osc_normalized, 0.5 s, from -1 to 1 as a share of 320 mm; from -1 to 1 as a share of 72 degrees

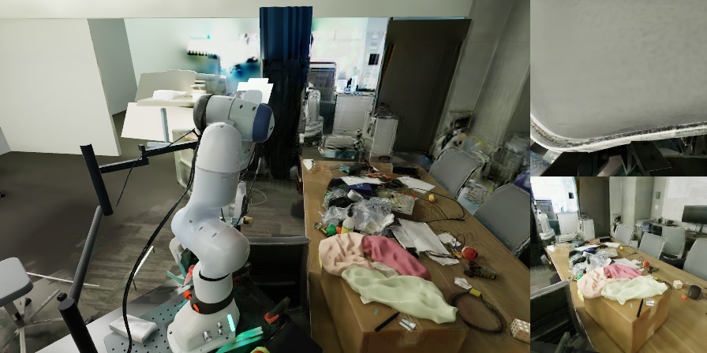R 186 234 278, -23 -14 -96, 49 -87 1, 38. Camera -234 -537 1097, 56 70 -44, 78 -62 0

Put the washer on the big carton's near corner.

[-0.002, -0.001, -0.001, 0.001, 0.001, -0.002, 0.13]
